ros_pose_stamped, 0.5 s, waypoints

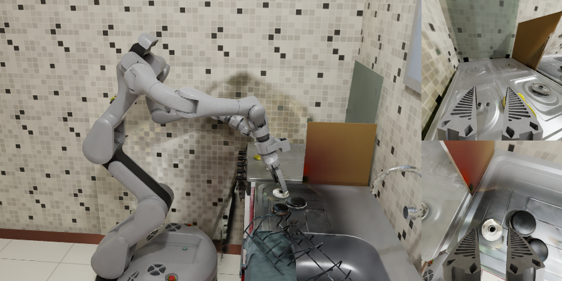R 644 -204 46, 34 12 -93, 35 -94 1, 85. L 595 287 77, 88 -24 -41, -27 -96 0, 84. Base. Camera 537 -1796 825, -12 93 -34, 99 13 0
right_pose: {position: {x: 0.6440, y: -0.2043, z: 0.0459}, orientation: {x: -0.967, y: -0.173, z: -0.183, w: 0.030}}
right_gripper: {position: 0.0848}
left_pose: {position: {x: 0.5953, y: 0.2874, z: 0.0770}, orientation: {x: 0.831, y: -0.113, z: 0.540, w: 0.071}}
left_gripper: {position: 0.0842}
base: {forward: 0.0000, left: 0.0000, turn_left: 0.000}

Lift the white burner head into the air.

right_pose: {position: {x: 0.6444, y: -0.2038, z: 0.0138}, orientation: {x: -0.967, y: -0.174, z: -0.185, w: 0.030}}
right_gripper: {position: 0.0857}
left_pose: {position: {x: 0.5953, y: 0.2874, z: 0.0771}, orientation: {x: 0.831, y: -0.114, z: 0.540, w: 0.071}}
left_gripper: {position: 0.0848}
base: {forward: -0.0002, left: -0.0002, turn_left: 0.000}
